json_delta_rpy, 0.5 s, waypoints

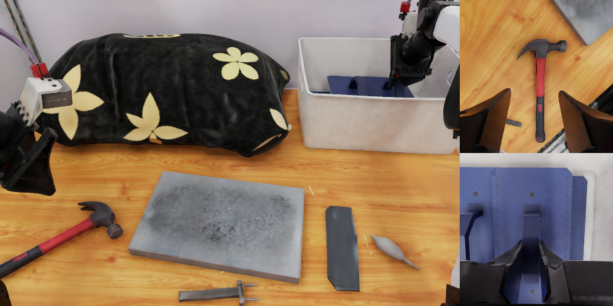R 608 -399 106, 66 -2 -75, -5 -100 -1, 20. L 229 299 154, 36 -44 -82, -76 -65 1, 66. Camera -155 -23 549, 75 4 -67, 3 -100 -2

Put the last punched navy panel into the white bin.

{"right": {"position": {"x": 0.4, "y": -0.7, "z": 1.9}, "rotation": {"roll": -0.9, "pitch": -0.5, "yaw": -0.2}, "grip": 0.00}, "left": {"position": {"x": -0.2, "y": -0.2, "z": 0.0}, "rotation": {"roll": 0.0, "pitch": 0.1, "yaw": 0.1}, "grip": 0.74}}
